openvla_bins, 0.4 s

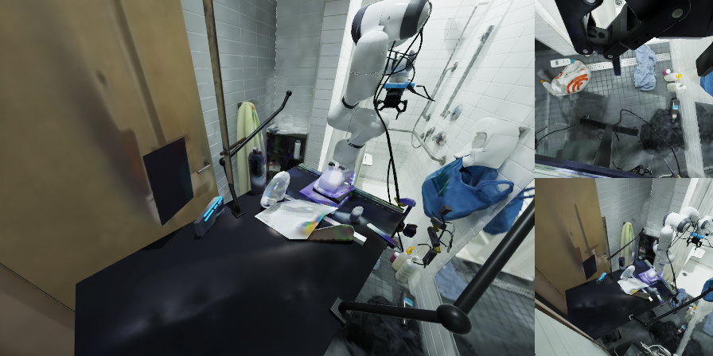R 693 -342 985, -14 96 24, 82 25 -52, 84. Camera 568, 0 -84 -55

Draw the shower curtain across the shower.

137 93 150 164 134 109 255
